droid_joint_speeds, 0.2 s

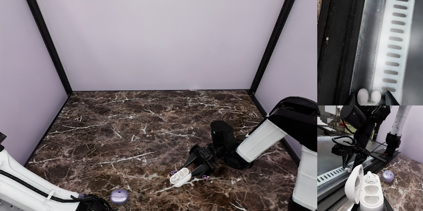R joints 47 107 31 59 -80 -31, 117 -64 119, -55 84 -4, 81 54 24, 24. L joints -102 92 42 -15 -10 -20, -45 66 18, 8 -45 -89, -98 -17 0, 39. Camera -179 13 651, 77 0 -64, 0 -100 -1

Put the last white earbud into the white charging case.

[0.00, 0.00, 0.00, 0.00, 0.00, 0.00, 1.00, 0.00, 0.01, 0.01, 0.00, 0.00, 0.00, 0.58]
